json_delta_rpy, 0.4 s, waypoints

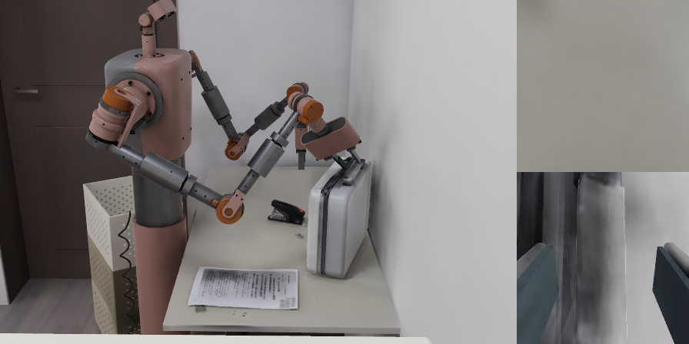R 615 -103 308, 53 45 -71, 84 -23 49, 40. L 460 412 121, 3 -1 -100, -1 -100 1, 78. Camera 518 -1776 879, -10 93 -34, 99 10 0

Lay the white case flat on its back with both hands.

{"right": {"position": {"x": 2.9, "y": -0.9, "z": -10.4}, "rotation": {"roll": -0.3, "pitch": 0.1, "yaw": -0.2}, "grip": 0.49}, "left": {"position": {"x": 0.2, "y": 0.0, "z": 0.2}, "rotation": {"roll": 0.0, "pitch": 0.0, "yaw": -0.1}}}
